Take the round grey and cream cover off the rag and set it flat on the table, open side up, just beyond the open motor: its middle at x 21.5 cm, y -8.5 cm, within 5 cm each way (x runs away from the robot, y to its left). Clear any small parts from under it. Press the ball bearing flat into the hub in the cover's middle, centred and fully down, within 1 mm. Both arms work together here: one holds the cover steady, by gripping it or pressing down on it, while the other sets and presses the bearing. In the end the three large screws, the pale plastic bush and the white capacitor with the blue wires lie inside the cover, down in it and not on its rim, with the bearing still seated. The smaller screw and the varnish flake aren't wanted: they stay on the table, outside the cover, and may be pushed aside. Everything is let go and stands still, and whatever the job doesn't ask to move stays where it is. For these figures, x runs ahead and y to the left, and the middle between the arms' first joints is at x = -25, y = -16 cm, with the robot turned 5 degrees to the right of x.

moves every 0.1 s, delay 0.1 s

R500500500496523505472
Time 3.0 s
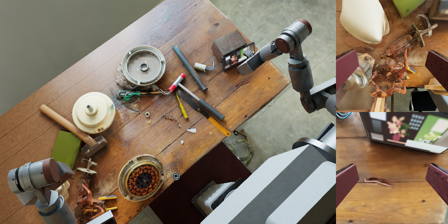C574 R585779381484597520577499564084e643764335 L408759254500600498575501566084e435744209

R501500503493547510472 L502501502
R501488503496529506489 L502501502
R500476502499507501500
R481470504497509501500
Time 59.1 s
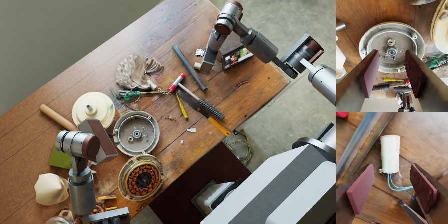C574 R543789387492600502529501596044e619746364 L452769297529594519447499585031e443744218

R492510501497499489500
R492507501498499491500
R497508501499500496500
R499512500
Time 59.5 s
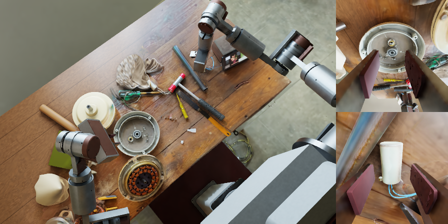C574 R540793388506600498528500596044e609741365 L452769297529594519447499585031e443744218

R501515500
R502515500
R501510499
R500503499500500500460e498504495
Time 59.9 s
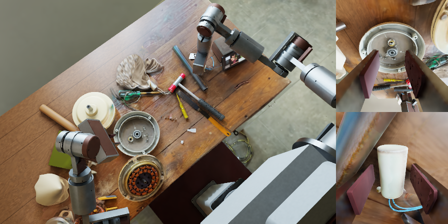C574 R540798387506600498528501596044e610743364 L452769297529594519447499585031e443744218

R500500500500500500460e498502496
R500501500500500500474
R500500500500500500474
R500500500500500500474
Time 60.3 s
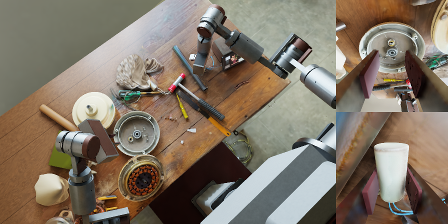C574 R540799388506600498528500596027e609743363 L452769297529594519447499585031e443744218

R500488500
R500475500
R486468486499508500490
R472468470498517500490
R467468465498518501490
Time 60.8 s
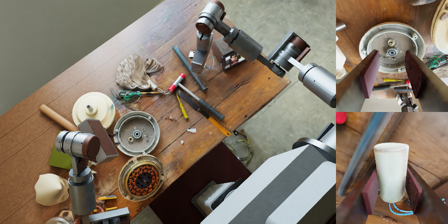C574 R537789383507600496537501593027e605741363 L452769297529594519447499585031e443744218

R467468465499518501490
R482482480499509500490
R495495495e493500493
Re498502496
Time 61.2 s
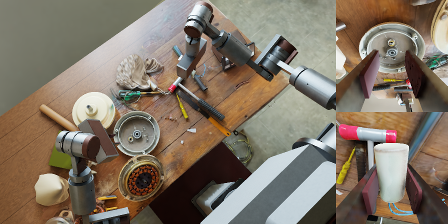C574 R527779372505600494554503584027e593738358 L452769297529594519447499585031e443744218

hold
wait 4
R499500500500501500490e500501499
R498501498500502501490e499501499
R495501497501504501490e499501498
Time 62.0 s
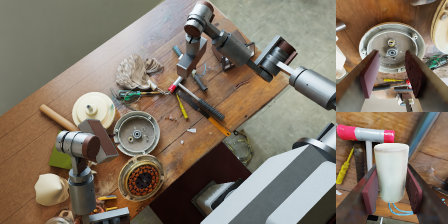C574 R527779373505600494554503584027e593739357 L452769297529594519447499585031e443744218

R493501496501506500490e496499498
R490501495500508500490e494498497
R488502494500509501490e493499496
R486502492500510501490e493499495
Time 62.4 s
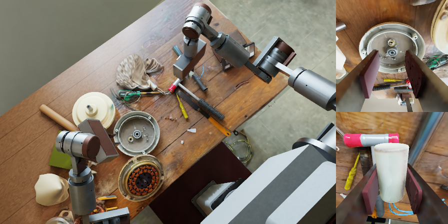C574 R523780371503600494563503577027e591739356 L452769297529594519447499585031e443744218

R484502490500512501490e491498494
R482502490501514501490e491498494
R481502488501515501490e490498493
R480502487500516501490e490498493
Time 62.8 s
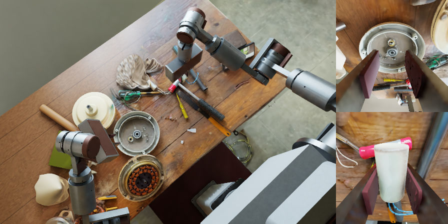C574 R517781367501600494578503563027e588738353 L452769297529594519447499585031e443744218

R479502487500517502490e489497492
R478502486500517502490e489497492
R477503484499518501490e488496491
R476502483499519501490e487496490
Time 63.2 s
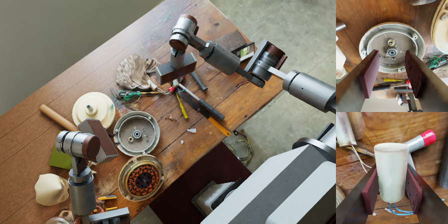C574 R508782361497600494592505540027e583737350 L452769297529594519447499585031e443744218

R476502482499520502490e488497490
R476502481499520502490e488497490
R476502481499520502490e488496489
R476501481499521502490e488496489
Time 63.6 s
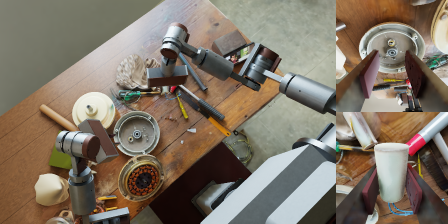C574 R497783353493600494599508509027e578735346 L452769297529594519447499585031e443744218

R476501479498521502490e487495488
R477501479498521502490e488495489
R478501480498521501490e488495489
R478501479498520501490e488494488
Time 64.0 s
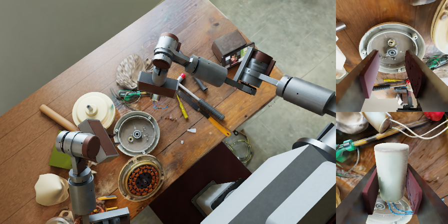C574 R488783345489599494596510475027e573733341 L452769297529594519447499585031e443744218

R479500479497520502490e489495488
R480500480497520502490e490496488
R481501480497519502490e490495489
R481500480497518502490e491495489
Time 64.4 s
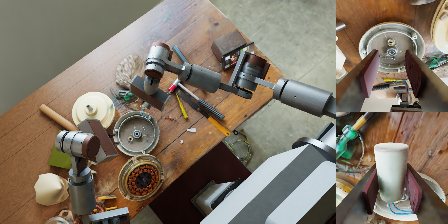C574 R479784336485599494583510446027e569731336 L452769297529594519447499585031e443744218

R482500481497518501490e491495489
R484499482497517501490e491495490
R485499483497516502490e493497491
R486500484498515502490e494497491
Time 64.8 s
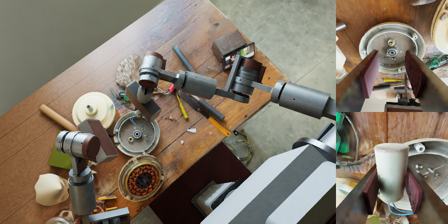C574 R472784328481598494565508424027e565729332 L452769297529594519447499585031e443744218

R488500485498513501490e494496491
R489499486497512501490e494496492
R490500488497511501490e495497493
R492500489498509501490e496498494
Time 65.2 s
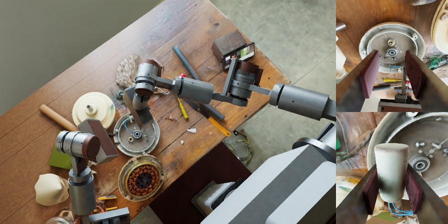C574 R467784322478597495548506412027e563728328 L452769297529594519447499585031e443744218

R493499491498508501490e497498495
R494500493499506501490e497498496
R496500495499504500490e498499497
R498500497e498499498
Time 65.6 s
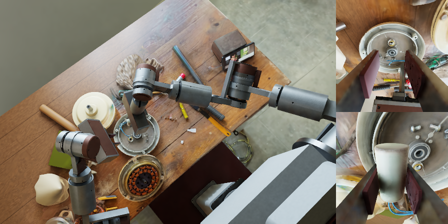C574 R464784318477597495538504408027e561727326 L452769297529594519447499585031e443744218

Re500500499
hold
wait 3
R500505500
R499512499
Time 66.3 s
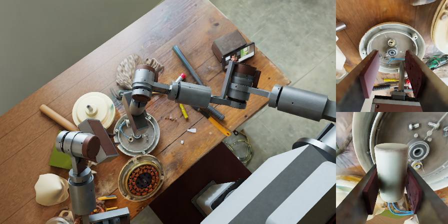C574 R464784318477597495537504407027e561727326 L452769297529594519447499585031e443744218

R499514499
R500514499
R500514499e502507490
R500510499e501506489
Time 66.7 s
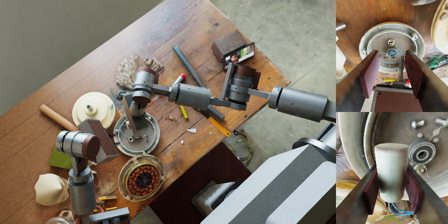C574 R463789318477597495537504407027e561728324 L452769297529594519447499585031e443744218

R500508499
R500508500
R500504500500501500514
R500501499500501500505
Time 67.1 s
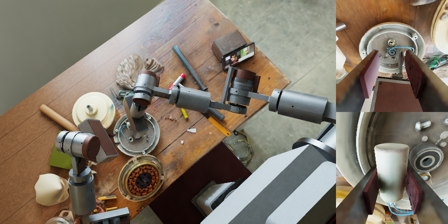C574 R463793318477597495537504407029e562729322 L452769297529594519447499585031e443744218

hold
R500500500500500500495
hold
hold
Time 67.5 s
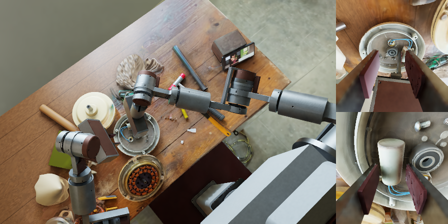C574 R463793317477597495536504407032e562729322 L452769297529594519447499585031e443744218

hold
R500476500
R500453501
R500446501
R500445500
R500469500
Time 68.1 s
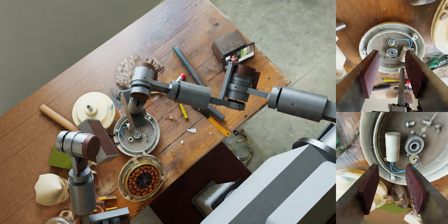C574 R464775318477597495536504407032e559725324 L452769297529594519447499585031e443744218

R499491500e498499495
Re500503494
hold
hold
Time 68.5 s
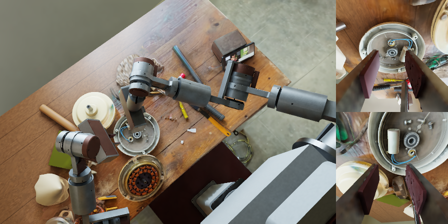C574 R463769318476597495536504407032e558722323 L452769297529594519447499585031e443744218

hold
hold
hold
hold
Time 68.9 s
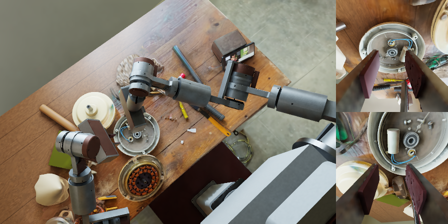C574 R463769317476597495536504407032e558722323 L452769297529594519447499585031e443744218

hold
hold
hold
hold
